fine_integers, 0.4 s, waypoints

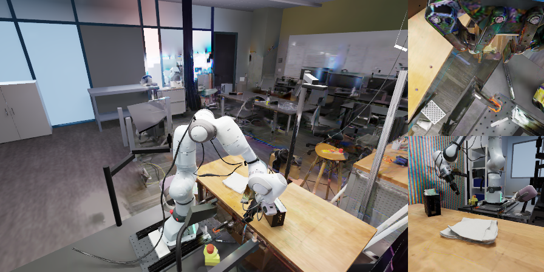R 263 -200 117, -26 37 -89, -83 -56 1, 40. Camera -402 -784 1000, 51 76 -40, 83 -56 0
26347,-19976,11700,-25290,13492,6191,3975

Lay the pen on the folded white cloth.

17855,-19505,3606,-27163,9558,7205,4003
